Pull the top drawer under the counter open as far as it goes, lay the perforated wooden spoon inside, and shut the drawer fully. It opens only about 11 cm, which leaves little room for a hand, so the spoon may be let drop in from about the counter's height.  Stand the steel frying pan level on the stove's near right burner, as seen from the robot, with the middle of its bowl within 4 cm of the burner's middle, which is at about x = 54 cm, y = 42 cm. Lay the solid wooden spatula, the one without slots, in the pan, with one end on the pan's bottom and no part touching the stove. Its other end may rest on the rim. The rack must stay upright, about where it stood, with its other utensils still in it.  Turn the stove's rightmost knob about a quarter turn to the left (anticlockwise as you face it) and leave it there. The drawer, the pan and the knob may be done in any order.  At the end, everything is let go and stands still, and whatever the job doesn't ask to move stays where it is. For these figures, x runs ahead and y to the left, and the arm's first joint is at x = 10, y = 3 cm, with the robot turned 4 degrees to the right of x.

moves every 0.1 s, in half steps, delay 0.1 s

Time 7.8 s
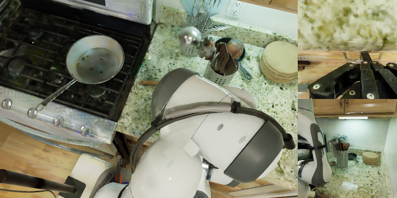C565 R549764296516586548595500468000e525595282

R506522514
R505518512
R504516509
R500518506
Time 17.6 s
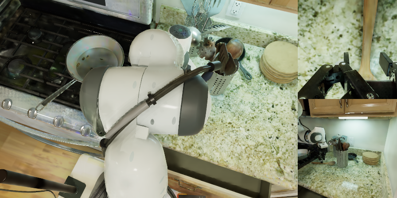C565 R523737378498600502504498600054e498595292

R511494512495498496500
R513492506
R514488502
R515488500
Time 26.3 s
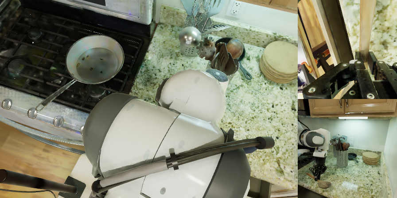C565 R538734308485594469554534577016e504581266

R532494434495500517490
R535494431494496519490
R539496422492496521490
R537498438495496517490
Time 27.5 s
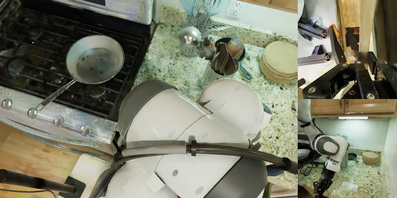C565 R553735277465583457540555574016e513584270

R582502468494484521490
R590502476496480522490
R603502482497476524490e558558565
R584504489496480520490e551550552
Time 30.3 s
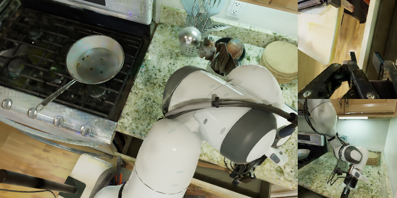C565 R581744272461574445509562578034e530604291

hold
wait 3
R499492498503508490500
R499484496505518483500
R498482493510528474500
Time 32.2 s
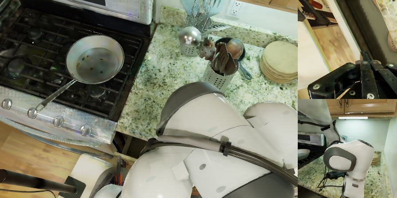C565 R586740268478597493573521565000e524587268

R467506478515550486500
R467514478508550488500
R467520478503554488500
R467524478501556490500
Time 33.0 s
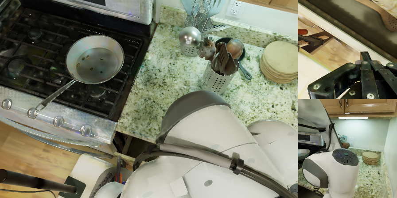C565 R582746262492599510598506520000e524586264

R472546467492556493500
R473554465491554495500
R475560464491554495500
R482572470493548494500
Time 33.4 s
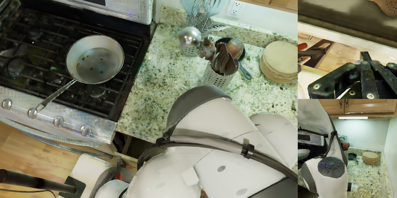C565 R578752259498599510599503490000e528589268

R492584477495544494500
R507570504502528494500
R521554527508514494500
R527538550519506491500
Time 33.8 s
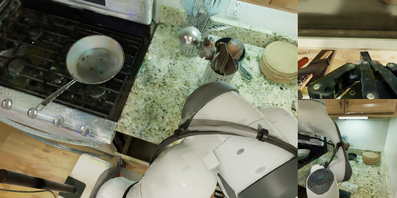C565 R576762259503599511595501469000e536596274

R534530570528502489500
R537526586537500486500
R542524593542498483500
R540522591544498484500
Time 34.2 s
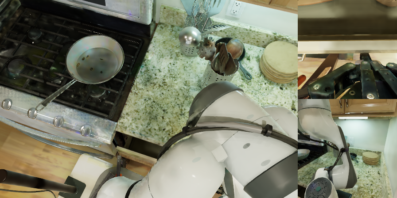C565 R579767267507597523594501467000e540601276

R535520579540498485500
R526516553528498489500
R520514539519498491500
R514512531514500494500
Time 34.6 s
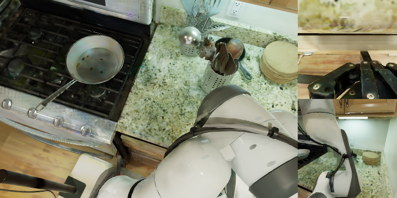C565 R584769278514589542595501468000e544604276

R510512530512500495500
R509510528509500496500
R507508527509500496500
R505506524507500498500
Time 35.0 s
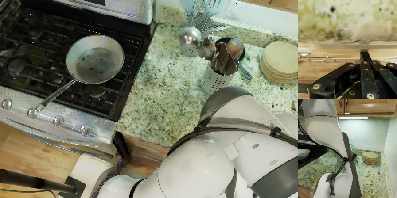C565 R586770282516586548595500467000e546606277

R503504524507500498500
R504504522
R504504522
R501504517
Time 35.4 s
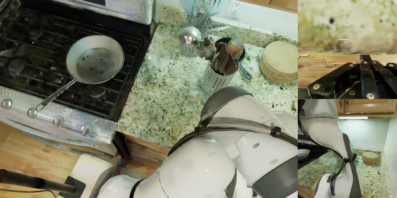C565 R587771285517585550594500467000e546606277

R500504513
R498504508
R498504508
R498502508
R498502508
R498502508
R498502508
R498502508
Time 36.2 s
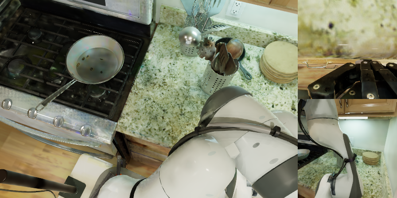C565 R587771286518584551594500467000e546607278

R498500508
R500500508
R500500508
R500500508
R493476481497490497500
R488454455493482496500
R483440430487468496500
R479430408481460494500
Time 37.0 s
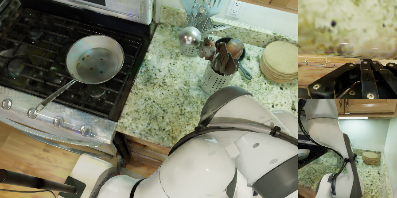C565 R588770285516585551596498472000e546606277

R472430404477454493500
R465434413477452493500
R459440428477450493500
R456444437479450494500
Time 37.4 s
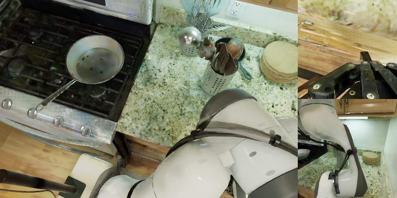C565 R588763275508589546600493495000e543600272

R454446451481448494500
R454446459481446492500
R453442470483446493500
R452438480486446492500
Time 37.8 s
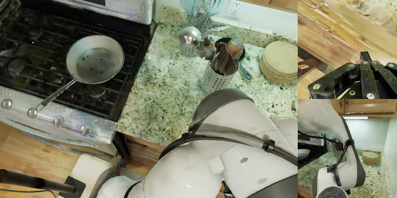C565 R585758271500592539597490523000e537595270

R448434493488446490500
R444430505490446491500
R441426518493446490500
R439422530495448488500
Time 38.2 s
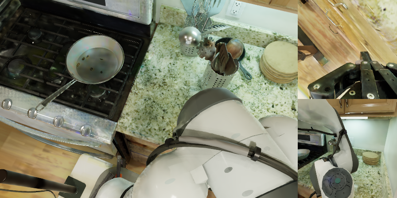C565 R581750274494594533586488550000e530589266

R435418544497450489500
R430416553497452489500
R425414564500452487500
R422414573502452486500
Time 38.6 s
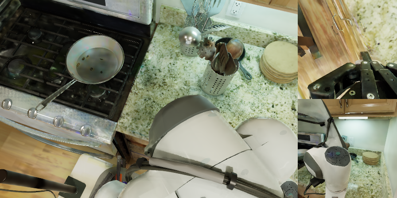C565 R576740283490595529567485573000e519582259

R423422571504458487500
R425430564504462487500
R430440555504466487500
R433446551501468488500
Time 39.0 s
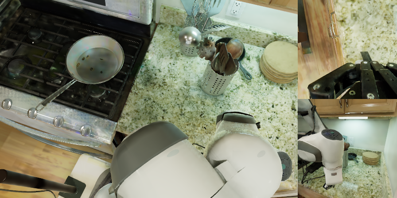C565 R568730297490596528546480586000e509578248

R433452551501470488500
R432454553501470488500
R447468532501480490500
R445470530501480490500
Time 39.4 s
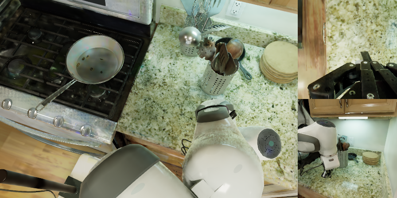C565 R561722308491596527529477593000e503577242

R445472532501478490500
R438468542500474487500
R448476529501480490500
R444476529499480489500
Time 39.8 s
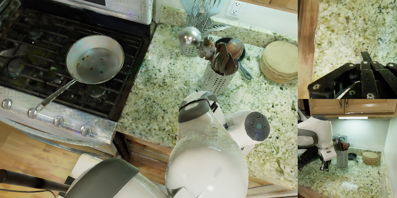C565 R554717317492596527515475595000e499576239

R441476531500478487500
R434474539498474485500
R447480526499482489500e471500479
R445482526499480489500
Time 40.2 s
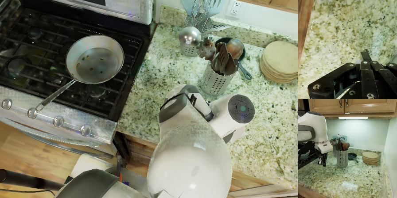C565 R547713325494596526501474597000e496576237

R446482528498478487500
R442478535498474485500
R458484521498482487500
R455484524498482487500
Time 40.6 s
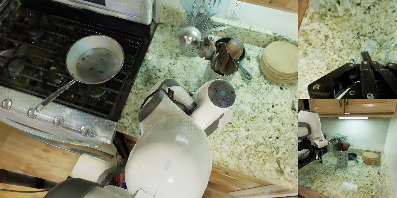C565 R537710332497597525487475596000e493576237

R448486527496480484500
R437484536496476484500
R428484539495472482500
R424486538495472482500
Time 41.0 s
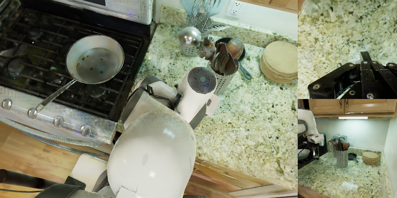C565 R529707339500597524473477594000e490576237

R427488537495472482500
R425492535493472481500
R426496533493472481500
R426500533490472483500
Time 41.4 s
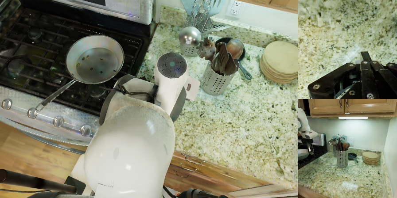C565 R516704347506597524456481588000e487577238

R425504530489472482514
R425506530489472482506
R425506530489474482500
R425508528487474482500
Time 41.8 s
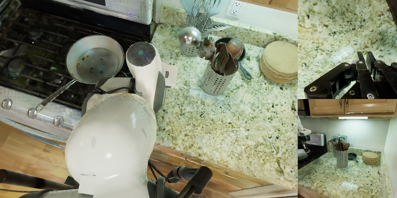C565 R502703353511597522440488579009e486577241

R427508529487474482500
R429508529487474482500
R431510530487474482508
R431512530487472480508
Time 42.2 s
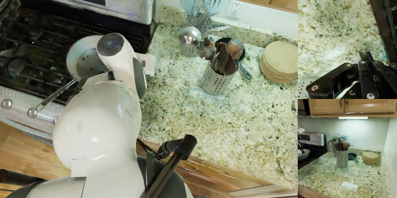C565 R488703358516597520428497569007e485577247

R432514532487472480506
R430514532489474482500
R428516531489474482500
R428516531487474482500
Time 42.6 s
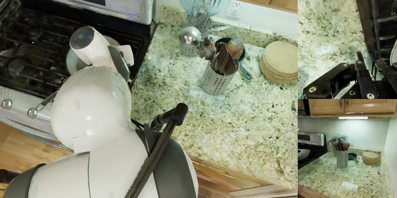C565 R475704362521596519418507556014e486578254

R428516531487472480508
R426518533487472480508
R430518534489472482506
R427520535489472482500
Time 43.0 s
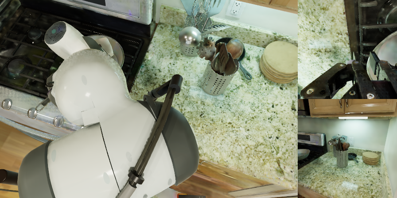C565 R461705366525595517410516541022e488580264

R429522538489472480500
R431522536489472480500
R429524538489470480508
R429526538487470480508
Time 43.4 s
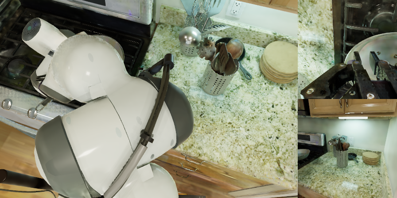C565 R447706371529594517407524526022e489585275

R432526539487468480506
R432526541487468480500
R431528542487466480500
R438528542487466480500
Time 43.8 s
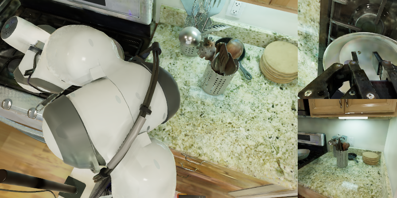C565 R434707374533593517406531510030e486591286

R435530546488466478509
R434534547488464476509
R438534547490466478507
R440538547490466478500
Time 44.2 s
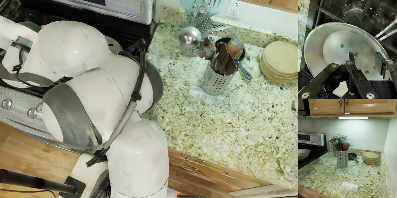C565 R421709378536592517408537492039e480599295

R449538546492468479500
R458536544494472479500
R465532540495476480500
R482524534497482482500
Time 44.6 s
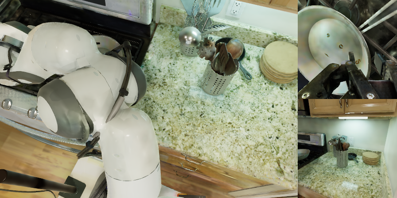C565 R411713382538591517412541476039e473608301

R493526531498486485500
R501526532500486485500
R506528529500488485500
R507526527502488486500
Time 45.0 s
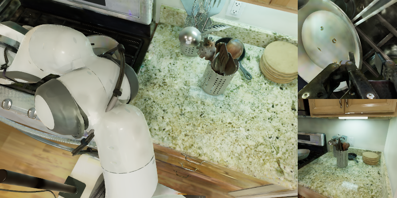C565 R407716384539591517415542470039e470613304

R506526523503488484500
R506524523503488484500
R506522523503490484500
R508520521504490487500
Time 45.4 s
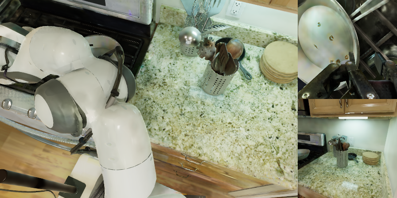C565 R405719386540590517416543466039e468616305

R511514520504492487500
R514510517504494487500
R516508515506494487500
R517506513506494487500
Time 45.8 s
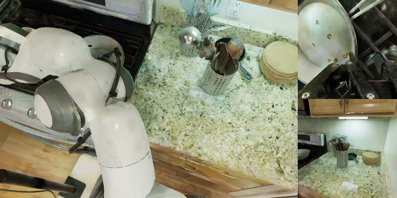C565 R405720387540590517417543464039e467618306

R517506513506494487500
R512506508505496491500
R507502506502498494500
R503500503
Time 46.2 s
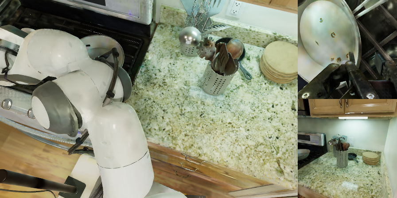C565 R406721388543588520420548464039e465619305

R503498503
hold
hold
hold
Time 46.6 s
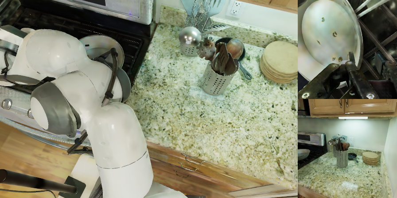C565 R407721389544587520421549464039e465619305

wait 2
R508518502500498500500
R517536505
R524546509500494500500
R524550509501494502500
R521546506501494504500
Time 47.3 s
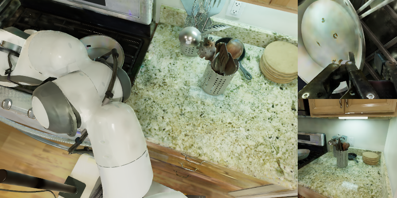C565 R409725390545587520422550463039e465620306

R518538503
R516530503
R514528502
R509520498
